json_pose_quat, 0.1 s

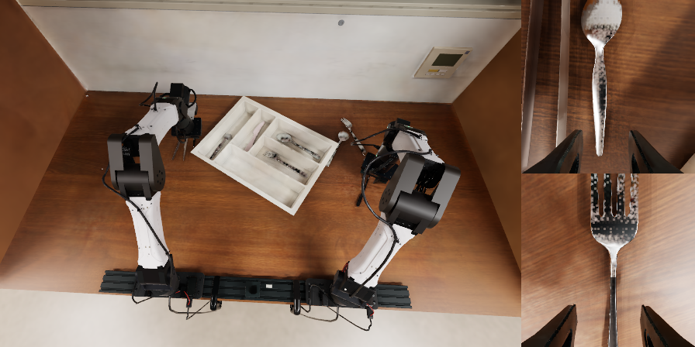R 373 -383 33, -1 1 -100, -45 -89 0, 40. L 519 264 44, 30 2 -96, 7 -100 0, 30. Camera -29 -22 819, 45 2 -89, 5 -100 0
{"right": {"position": [0.373, -0.383, 0.033], "rotation": [0.002, -0.972, 0.233, 0.005], "gripper": 0.040}, "left": {"position": [0.519, 0.264, 0.044], "rotation": [0.005, -0.988, -0.037, -0.150], "gripper": 0.030}}

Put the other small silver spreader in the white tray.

{"right": {"position": [0.365, -0.380, 0.021], "rotation": [0.002, -0.972, 0.235, 0.013]}, "left": {"position": [0.511, 0.266, 0.021], "rotation": [0.005, -0.991, -0.028, -0.133]}}
